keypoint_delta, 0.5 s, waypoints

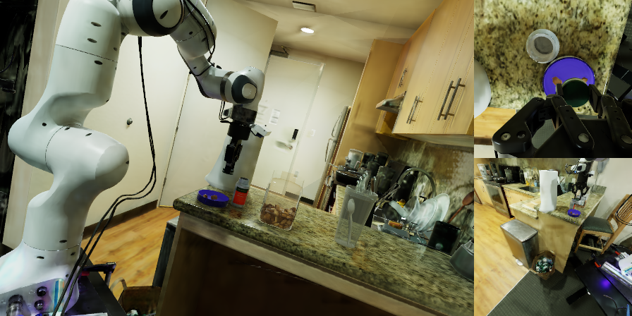R 31 222 1070, -1 100 -1, -24 -1 -97, 39. Camera 351, 4 16 99, 97 -26 0

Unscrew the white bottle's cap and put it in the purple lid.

R493500492492499464512500540
